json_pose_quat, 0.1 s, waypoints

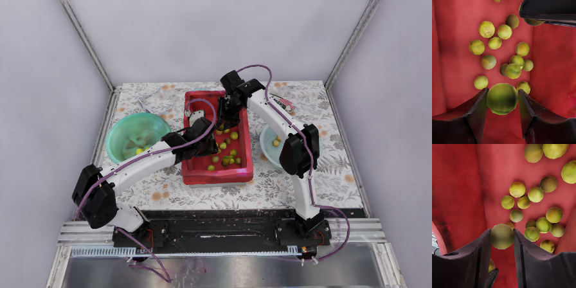R 375 -1 174, 23 38 -90, 2 -92 -38, 28. L 277 38 168, 61 -27 -74, 1 -94 35, 37. Camera -167 17 956, 50 0 -86, -1 -100 -1
{"right": {"position": [0.375, -0.001, 0.174], "rotation": [0.196, -0.974, 0.012, -0.114], "gripper": 0.028}, "left": {"position": [0.277, 0.038, 0.168], "rotation": [0.167, 0.932, 0.064, 0.317], "gripper": 0.037}}

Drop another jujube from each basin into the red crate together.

{"right": {"position": [0.384, 0.006, 0.166], "rotation": [0.195, -0.973, 0.018, -0.125], "gripper": 0.016}, "left": {"position": [0.278, 0.027, 0.166], "rotation": [0.174, 0.926, 0.075, 0.327], "gripper": 0.025}}
